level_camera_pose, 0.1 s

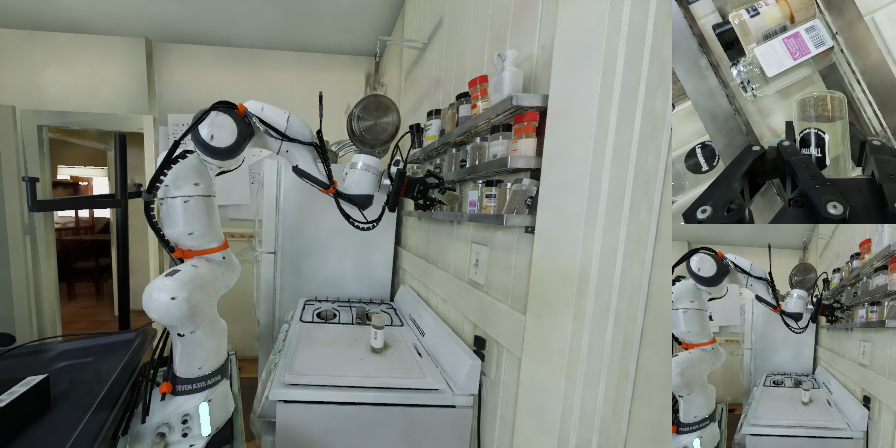R 358 -49 711, 94 20 -26, -6 89 45, 44. Camera 506, 0 8 100, 100 -5 0
R589488428594520474494589545044

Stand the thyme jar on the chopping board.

R574488425591521465499587550004
